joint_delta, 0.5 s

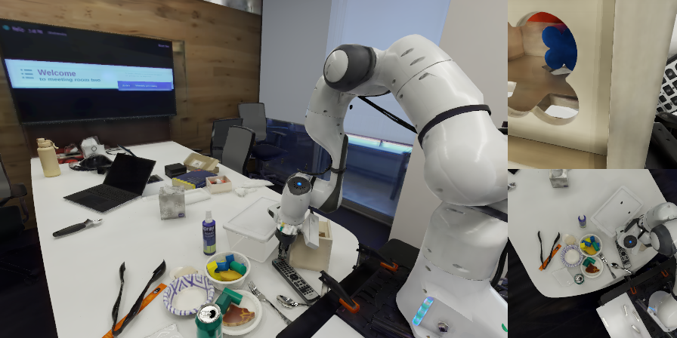R joints -14 47 5 -124 -125 169 74, 461 -26 34, 24 -14 -96, -58 77 -26, 0. Camera -34 567 641, 71 -63 -33, -66 -75 3

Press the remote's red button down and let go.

R492518509509484485513501
